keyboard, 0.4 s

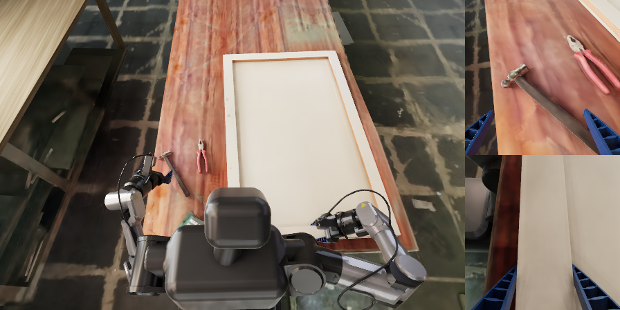R 351 1174 274, -57 82 -3, -5 0 100, 58. L -345 1078 542, 22 59 78, 96 0 -27, 101. Camera 1200, -1 87 50, 100 1 0

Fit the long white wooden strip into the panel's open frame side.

R> s1 z27
